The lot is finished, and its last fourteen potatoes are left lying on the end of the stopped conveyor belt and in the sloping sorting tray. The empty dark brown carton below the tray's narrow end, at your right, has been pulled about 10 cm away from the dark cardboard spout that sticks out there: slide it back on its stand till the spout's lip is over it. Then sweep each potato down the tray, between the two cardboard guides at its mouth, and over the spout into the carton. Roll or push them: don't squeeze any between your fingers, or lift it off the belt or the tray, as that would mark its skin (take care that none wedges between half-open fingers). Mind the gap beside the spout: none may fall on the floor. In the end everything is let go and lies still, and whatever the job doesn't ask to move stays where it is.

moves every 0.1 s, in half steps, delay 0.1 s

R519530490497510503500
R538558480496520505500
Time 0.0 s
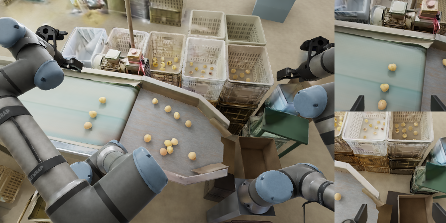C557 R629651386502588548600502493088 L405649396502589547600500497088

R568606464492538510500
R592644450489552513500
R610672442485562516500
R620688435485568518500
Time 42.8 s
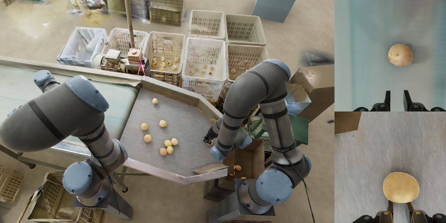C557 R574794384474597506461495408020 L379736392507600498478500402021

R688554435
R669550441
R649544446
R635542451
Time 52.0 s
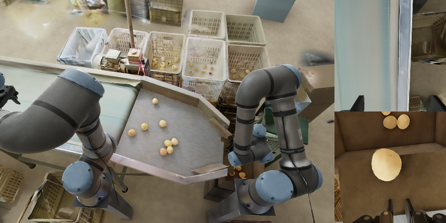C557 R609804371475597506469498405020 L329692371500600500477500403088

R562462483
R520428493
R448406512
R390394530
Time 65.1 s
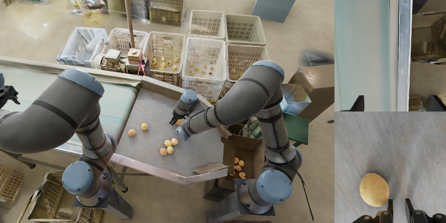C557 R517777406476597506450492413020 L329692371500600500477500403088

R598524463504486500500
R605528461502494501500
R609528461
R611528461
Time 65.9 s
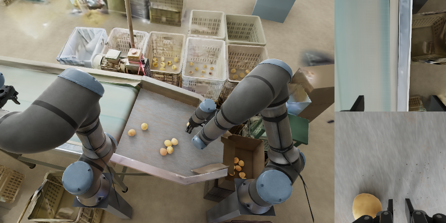C557 R543784397475597506456494411020 L329692371500600500477500403088

R642540450
R658546445
R673550440
R682552435
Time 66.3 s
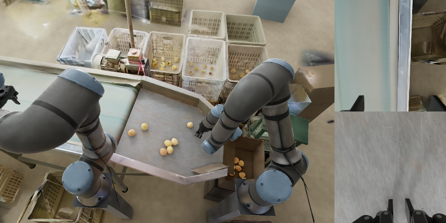C557 R560789391475597506456494411020 L329692371500600500477500403088

R687552433
R687552431
R687552431
R687552431
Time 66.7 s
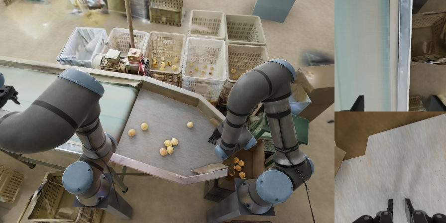C557 R583796383475597506456494411020 L329692371500600500477500403088

R667548438
R646542445
R633540450
R626540452
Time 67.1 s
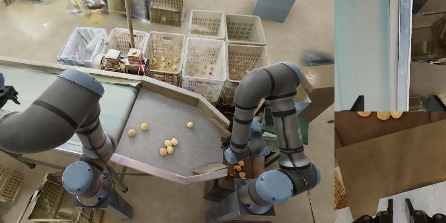C557 R603801376475597506456494411020 L329692371500600500477500403088

R617522457
R611504461
R570464474
R529432486
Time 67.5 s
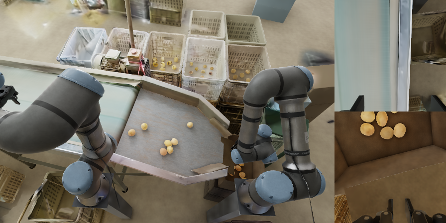C557 R617804371475597506456494411020 L329692371500600500477500403088

R455406504499506502500
R393392517497512501500
R339396524495520502500
R303406527493526502500
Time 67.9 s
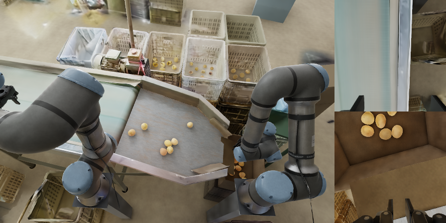C557 R610793372475597506453493412020 L329692371500600500477500403088

R281414529493532502500
R270420529491534501500
R264424529490536503500
R261424530490538503500
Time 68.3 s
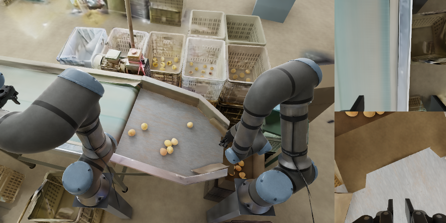C557 R584783376475597505442490419020 L329692371500600500477500403088

R259426529490538503500
R259424529490538503500
R259424531492538503500
R259424531492538503500
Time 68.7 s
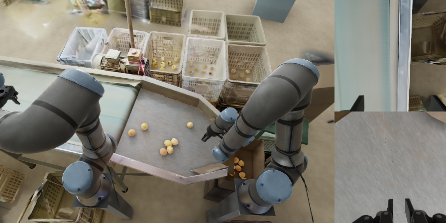C557 R556775380475597505430486430020 L329692371500600500477500403088

R260424532492538503500
R260424532490538503500
R283430528492534503500
R306436524493530502500
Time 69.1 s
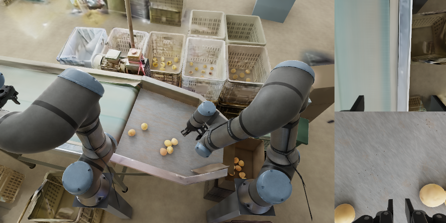C557 R527766384475597505420483443020 L329692371500600500477500403088

R361452517495522502500
R410468510497514501500
R451484505498508499500
R475492503
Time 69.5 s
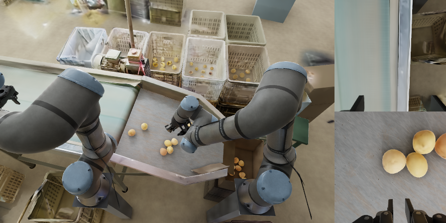C557 R511761386475597506415481450020 L329692371500600500477500403088

R489496502
R496498500
hold
hold
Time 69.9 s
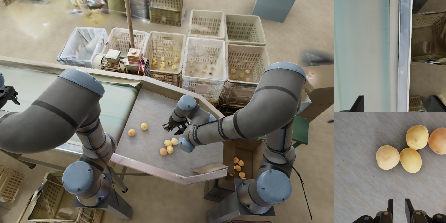C557 R510760386476597506415481451020 L329692371500600500477500403088

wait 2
R501530498
R501560496
R500590494499500502500
R501610492
R511592483
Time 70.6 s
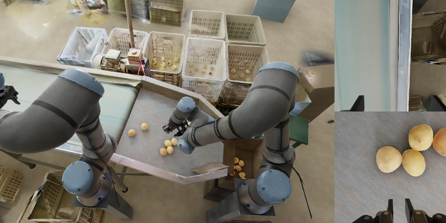C557 R510767386475597506415481451020 L329692371500600500477500403088

R521572474
R533548464502490501500
R541532456504478500500
R544524448514444497500
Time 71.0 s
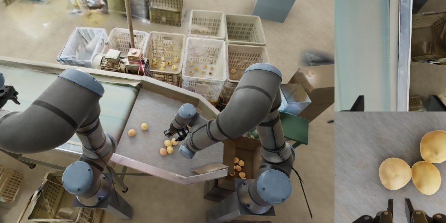C557 R513776382475597506417481447020 L329692371500600500477500403088

R544520446523412496500
R545518444530384494500
R545516444535366492500
R549518446537362493500
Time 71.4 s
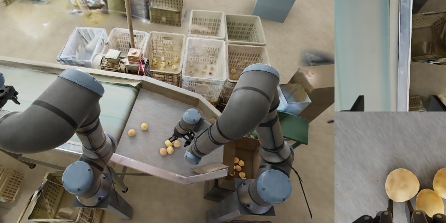C557 R517778377474597505441489420020 L329692371500600500477500403088

R554518450535364492500
R560520455533376493500
R566520461531386493500
R580524471521418495500
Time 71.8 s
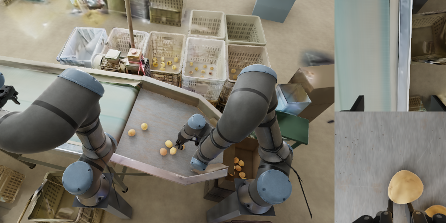C557 R524780371474597505492503400020 L329692371500600500477500403088

R592526478514446497500
R608532486507470498500
R620534488504486500500
R644540489503494499500
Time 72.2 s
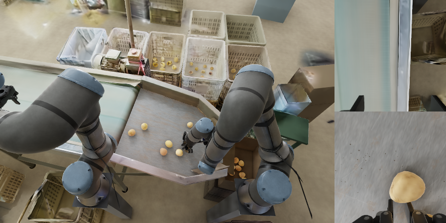C557 R537784368474597506514510401020 L329692371500600500477500403088

R663546490
R678550489
R687552488
R692552486
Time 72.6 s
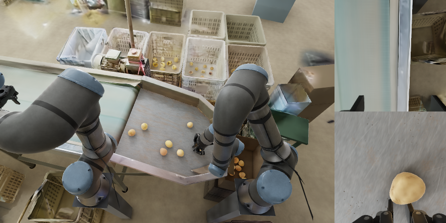C557 R554789368475597506515510402020 L329692371500600500477500403088

R694552487
R694552485
R694552485
R688550485
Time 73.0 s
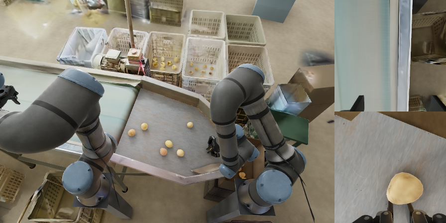C557 R578796367475597506515510402020 L329692371500600500477500403088

R679550486
R656544485
R635538488
R626538491
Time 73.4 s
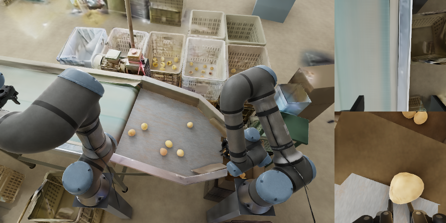C557 R599802365475597506515510402020 L329692371500600500477500403088

R626538491
R614514488
R604490486
R551448496
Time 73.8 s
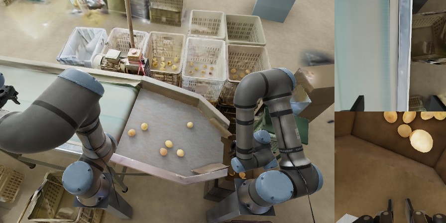C557 R613805364475597506515510402020 L329692371500600500477500403088

R502414507
R439400536492524503500
R391396567488548504500
R357406597481574505500
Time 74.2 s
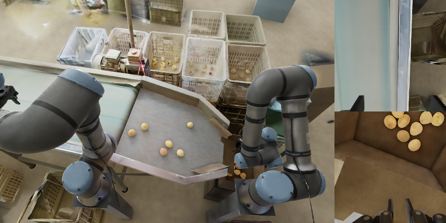C557 R612795367475597506510509401020 L329692371500600500477500403088

R337416617474594505500
R325422632472606506500
R320426639471612508500
R316428643469614507500
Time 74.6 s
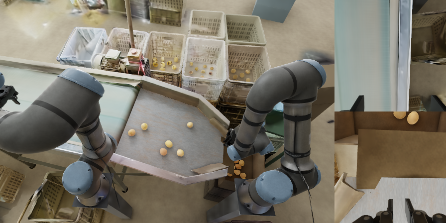C557 R593786381475597505471498404020 L329692371500600500477500403088

R315430645469616507500
R315430645469616507500
R315430645469618507500
R315430645469618507500
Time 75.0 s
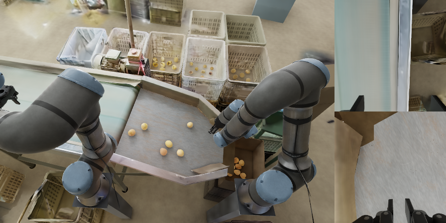C557 R571778399475597505430485430020 L329692371500600500477500403088

R317430646470618506500
R336436632472606506500
R352442617476594506500
R396460580483566504500
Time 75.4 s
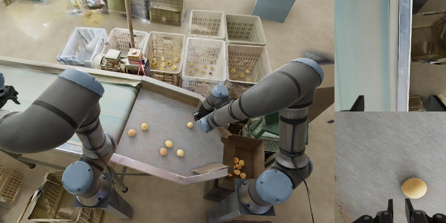C557 R550770416474597505407477472020 L329692371500600500477500403088

R433474551489542502500
R464486527493522502500
R482494512496510500500
R492498505
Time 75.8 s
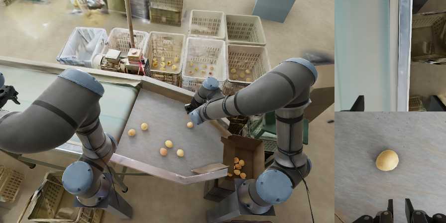C557 R542767422474597506404475490020 L329692371500600500477500403088

R497500503
hold
hold
hold
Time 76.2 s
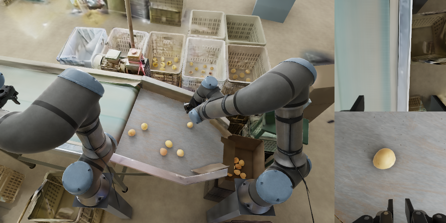C557 R541767422474597505404475491020 L329692371500600500477500403088

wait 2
R508532497500510500500
R511564494497520501500
R516594491496530500500
R520614488494536500500
R519594477494530500500
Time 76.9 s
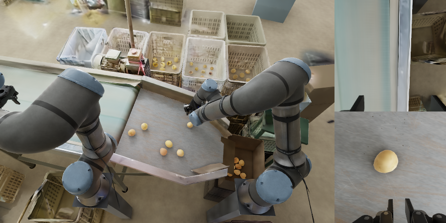C557 R542775422474597506403474499020 L329692371500600500477500403088

R517570466496520500500
R517544451497512501500
R515526439
R523520417
